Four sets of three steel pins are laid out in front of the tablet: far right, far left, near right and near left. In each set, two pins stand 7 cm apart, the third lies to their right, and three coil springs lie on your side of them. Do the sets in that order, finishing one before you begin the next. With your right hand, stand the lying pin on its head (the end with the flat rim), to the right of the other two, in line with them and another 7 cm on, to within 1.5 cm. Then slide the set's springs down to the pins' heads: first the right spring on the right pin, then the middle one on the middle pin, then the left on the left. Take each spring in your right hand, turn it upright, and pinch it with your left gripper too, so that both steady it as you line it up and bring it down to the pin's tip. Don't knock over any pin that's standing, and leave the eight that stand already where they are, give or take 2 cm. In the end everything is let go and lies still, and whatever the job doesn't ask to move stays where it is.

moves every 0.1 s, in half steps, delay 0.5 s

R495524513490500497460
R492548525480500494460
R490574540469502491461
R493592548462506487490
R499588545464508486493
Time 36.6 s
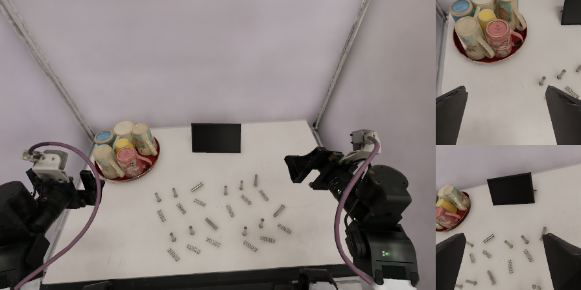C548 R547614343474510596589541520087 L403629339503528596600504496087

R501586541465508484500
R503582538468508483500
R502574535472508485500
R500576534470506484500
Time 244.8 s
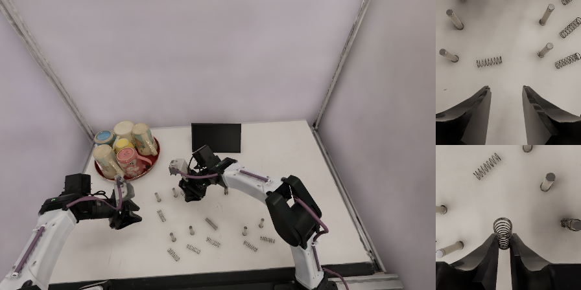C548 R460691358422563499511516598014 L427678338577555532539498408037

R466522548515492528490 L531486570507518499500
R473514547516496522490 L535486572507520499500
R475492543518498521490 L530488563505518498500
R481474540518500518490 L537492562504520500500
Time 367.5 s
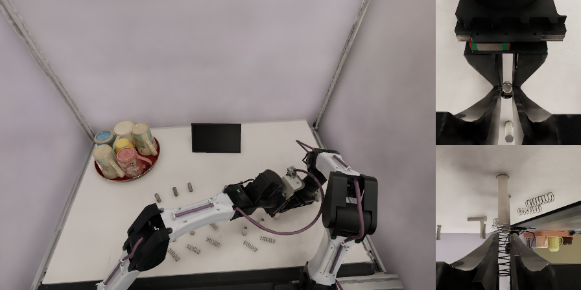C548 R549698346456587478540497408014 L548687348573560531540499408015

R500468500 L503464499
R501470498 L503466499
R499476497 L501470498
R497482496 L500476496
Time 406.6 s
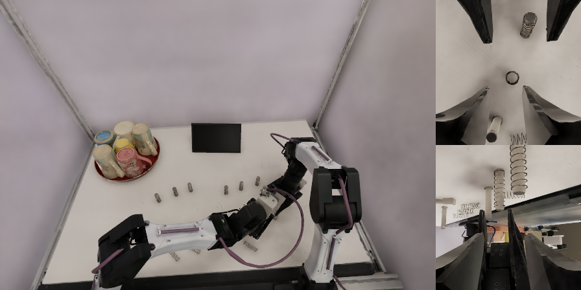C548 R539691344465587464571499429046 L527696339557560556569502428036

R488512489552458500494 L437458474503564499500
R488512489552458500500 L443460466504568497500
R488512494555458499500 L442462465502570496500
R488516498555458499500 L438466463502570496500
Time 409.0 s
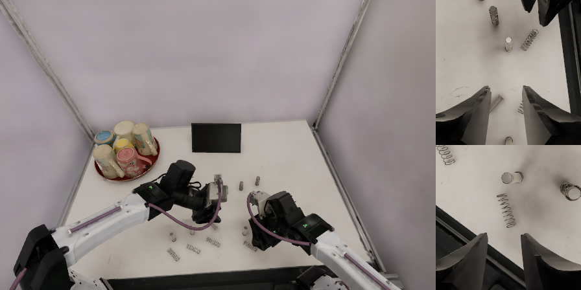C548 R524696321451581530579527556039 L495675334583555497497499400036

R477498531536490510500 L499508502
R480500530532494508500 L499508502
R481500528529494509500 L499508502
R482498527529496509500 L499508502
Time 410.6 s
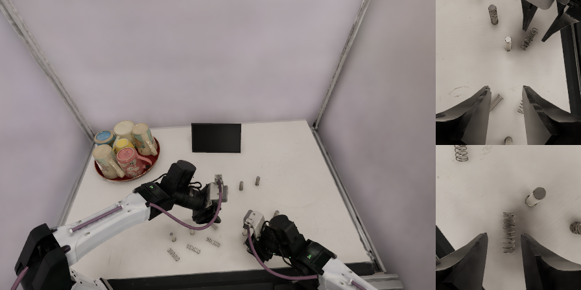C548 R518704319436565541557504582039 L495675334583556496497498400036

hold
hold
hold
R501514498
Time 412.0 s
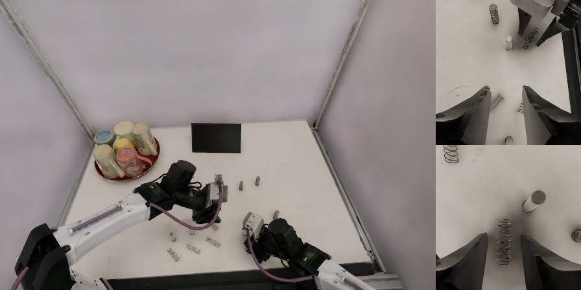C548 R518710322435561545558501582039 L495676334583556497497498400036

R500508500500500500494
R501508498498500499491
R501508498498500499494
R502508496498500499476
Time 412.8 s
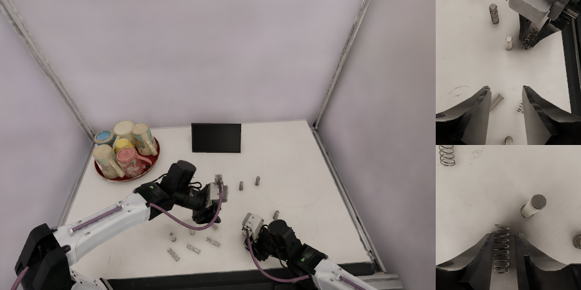C548 R517711323434559546558501582025 L495676334583556497497498400036

R490492479488506501490
R478480459480512503490
R477474450467520508490
R486474454455532508490
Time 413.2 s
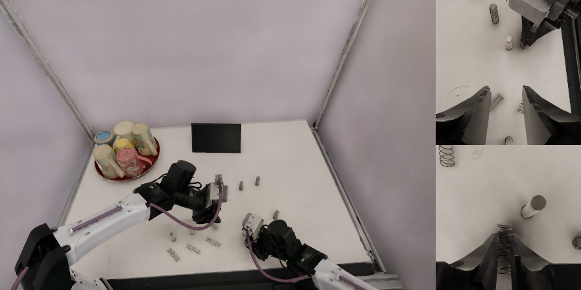C548 R517711323434559547558500582014 L495676334583556497497499400036

R498474474452544511490
R500472482449548512490
R499474481450546514490
R496472482450544514490
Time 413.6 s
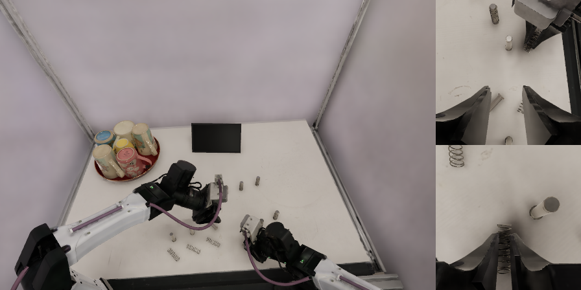C548 R515711321434559545557501582014 L495676334583556497497498400036

R495470484451544515490
R497470485451544513490
R496468487450544514490
R497468489450544514490
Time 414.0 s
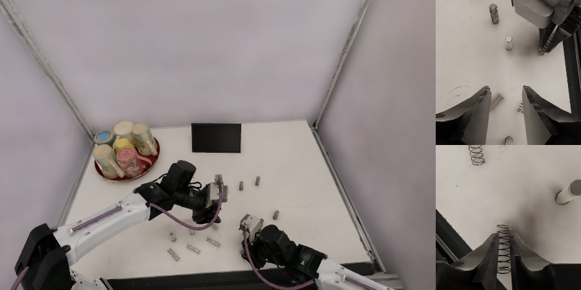C548 R512709314436566540567522571014 L495676334583556497497498400036

R497468492451544515490
R497468489451542515490
R494466490451542515490
R493464492451542515490
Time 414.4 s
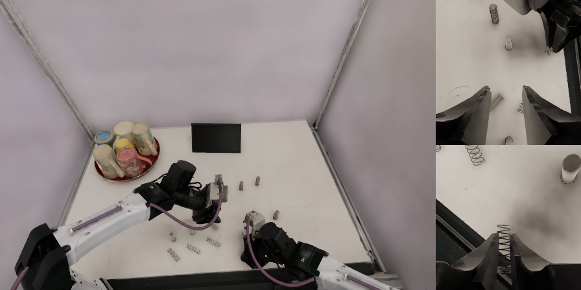C548 R512707311439570537577539551014 L495676334583556497497498400036

R494464495451542515490
R496464495451542515490
R497464496451542515490
R496462498451542515490
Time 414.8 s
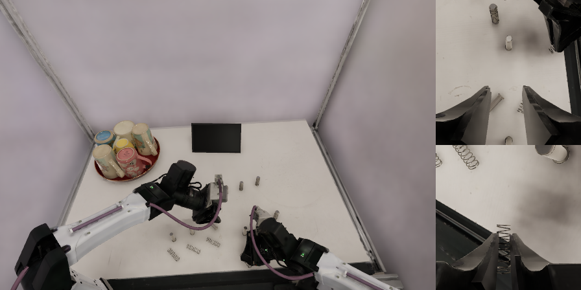C548 R512705310443575534582551526014 L495676334583556497497498400036

R496462500451542515490
R496462500451542515490
R496464503451542515490
R496464503452544514490
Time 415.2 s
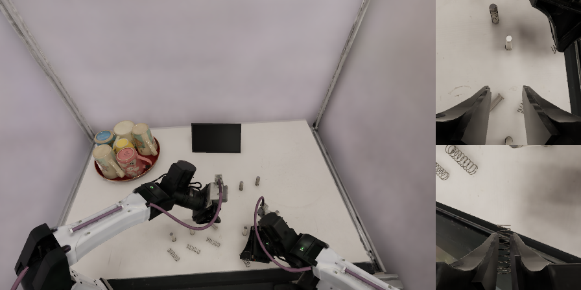C548 R512703310445578530581558498014 L495676334583556497497498400036

R497464505452544514490
R496462507452544514490
R499462511452544514490
R501464512452544514490
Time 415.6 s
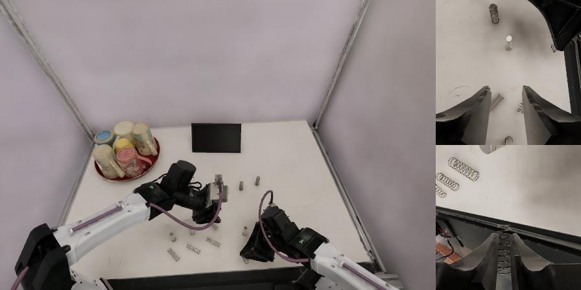C548 R513700311446580525576560474014 L495676334583556497497498400036

R502466513451544513490
R502466513451544513490
R501466516451544513490
R501466516452544514490
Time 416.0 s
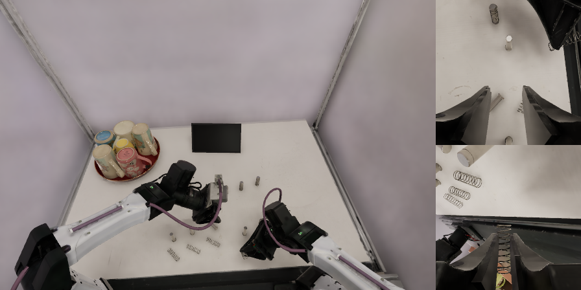C548 R513698313447583519564554445014 L495676334583556497497498400036

R503468520452544514490
R505468521452544514490
R505470525451544513490
R505472525451544513490
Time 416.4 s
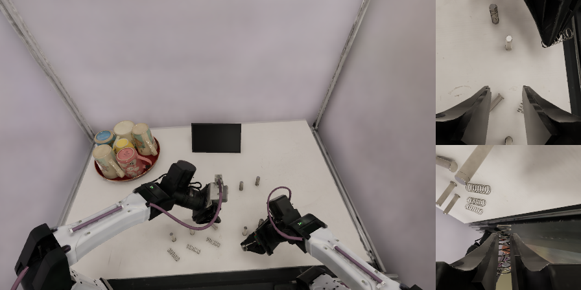C548 R514697316447584515550544425014 L495676334583556497497498400036

R505476530452542511490 L522494498
R506478532453542512490 L542488497
R505484539459538510490 L571484498
R503488538465532511490 L588474500
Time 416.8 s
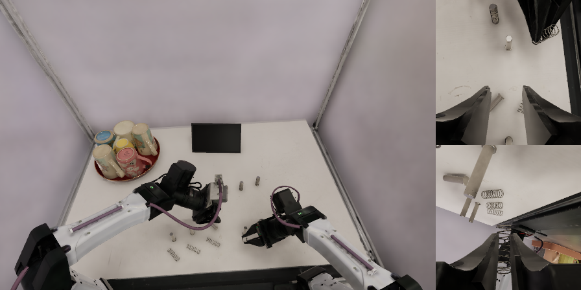C548 R515695320446584510531531410014 L495676334583556497497498400036

R500486527473522509490 L579466505505498494500
R496482516482514509490 L569470506506496492500
R494476508489510508490 L556476509505496494500
R495474504492508507490 L556478509507498495500
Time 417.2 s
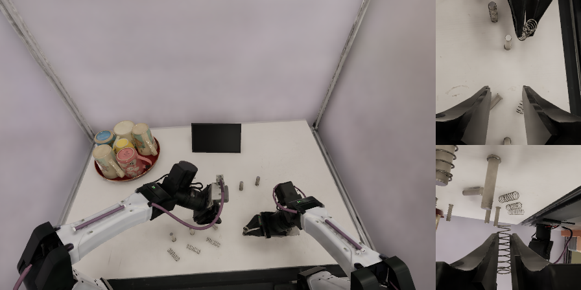C548 R516695326446584505511513401014 L495677334582557496498497400036

R496476503492506507490 L553478507507498495500
R496476503494506508490 L544476507508498493500
R496476503494504508490 L536478505506498492500
R496480500493504505490 L532478508506498492500
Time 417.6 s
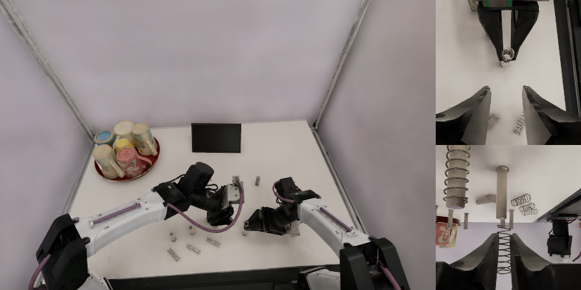C548 R517697331445583501499501400014 L506678333581558495497495400036

R497486496494502503490 L532482508506500492500
R499496493495502502490 L533484506508500493500
R500502491 L534484504508500493500
R500502496 L530480502508500493500
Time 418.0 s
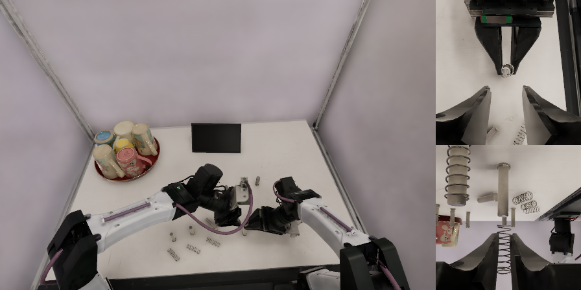C548 R517696331444583501498500400014 L511680333581558495497495400036

R502502496 L527476505508500493500
L522474505505500494500
L520474506505500494500
L518474505505500494500
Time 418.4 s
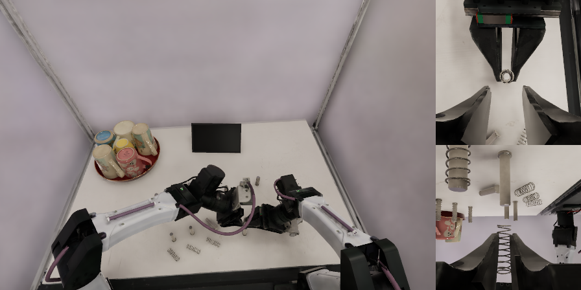C548 R517693332442581501496498400014 L513681333581558495498495400036

L518472505505500494500
L518474505505500494500
L512482502505500496500
R501504498 L506492501
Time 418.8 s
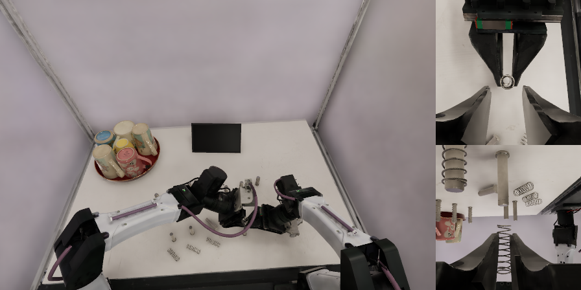C548 R517693331442581500496497400014 L514682333581558496498496400036

R501504498
hold
hold
hold
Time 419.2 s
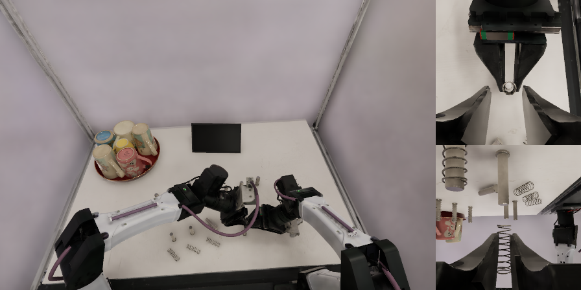C548 R517693331442581500496497400014 L516679333583556497498498400036

hold
R503502504 L501512498
R504504505 L503522495501500498500
R504504505 L503526495502500496500
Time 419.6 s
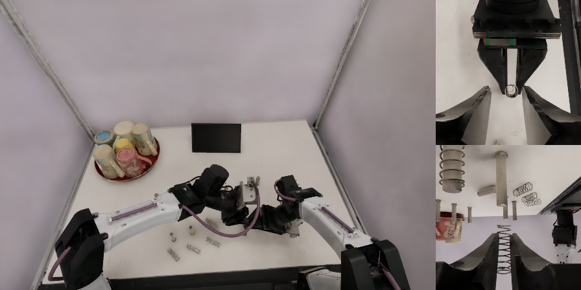C548 R517693331442581500496497400014 L517678334583556498498499400036

R503504504 L499534493
R502504501 L495534493
R502504501 L494528495
R502504501 L494524495499500502492
L492524494498500504492
L490526493498500504486
L491524491497500505492
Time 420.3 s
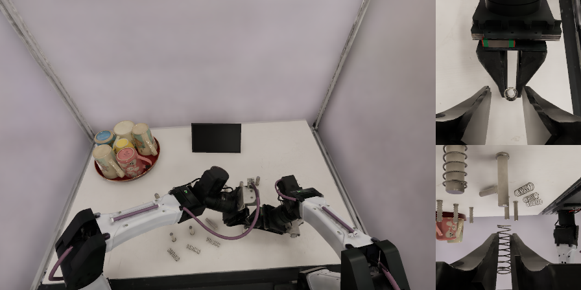C548 R517693331442581501495497400014 L518679334584554498498500400036

L491522491497502505486
L488518496497500505491
L490514497497500505493
L492510498
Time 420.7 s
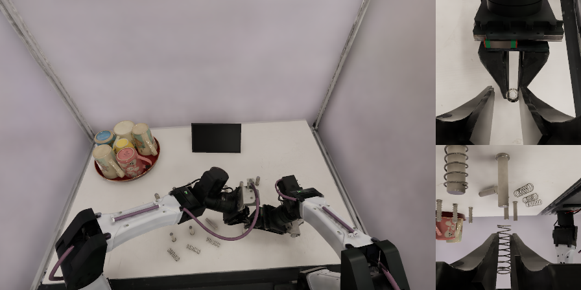C548 R517693331442581501496498400014 L518680334585552499498501400028

L492510498
L492510498
R498504499 L493516496
R498510499502500501490 L493522496499500502500
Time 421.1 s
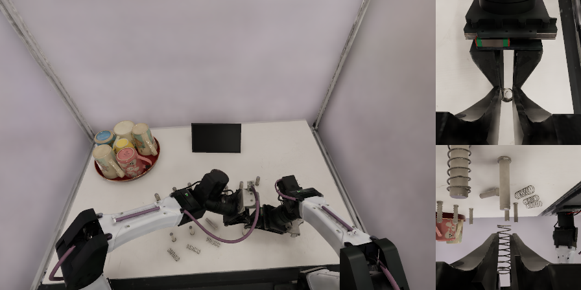C548 R518694332442582501496498400014 L518681333585553498497501400015

R498514499 L493526496
R497516501 L494528499
R498516504 L493528501
R497512505 L492524503
R497508505 L494520503
R499504506 L494516503
R499502506 L494514503
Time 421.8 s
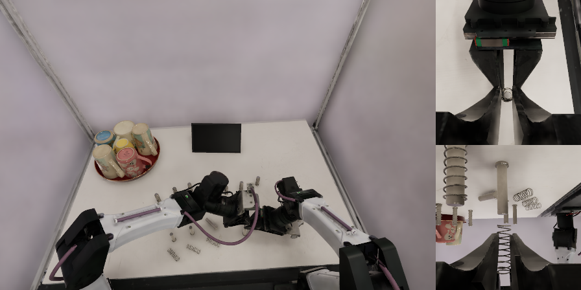C548 R518696331442582500496497400014 L518683332585552498497501400015

R499502506 L494514503
R499502506 L494514503
R499500506 L494514503
R499500506 L494512503
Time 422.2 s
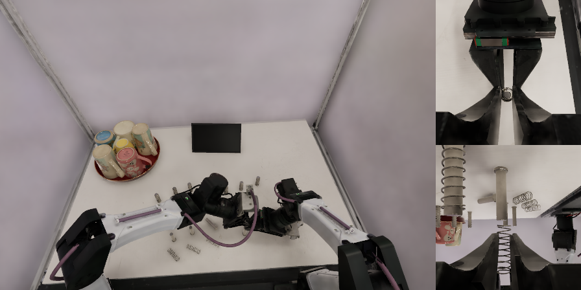C548 R518697331442581500496497400014 L518684332586552498497502400015

R497498505 L495510502
R498498504 L495510502
L496510500
L496510500
L496508498
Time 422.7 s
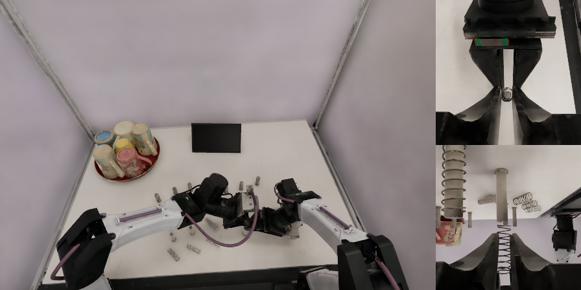C548 R518698331442581500496497400014 L518685332585552498497501400015

L496508498
L496506500
L496504498
L498504499
